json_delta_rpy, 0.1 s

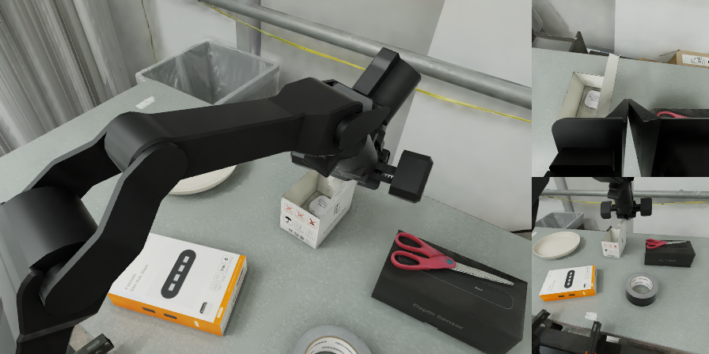R 541 -126 188, 64 -2 -77, 5 -100 8, 0. Camera 110 -232 581, 60 40 -70, 56 -83 0

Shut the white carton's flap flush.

{"arm": {"position": {"x": 0.0, "y": -0.6, "z": -1.0}, "rotation": {"roll": 0.5, "pitch": 0.1, "yaw": -0.7}}}
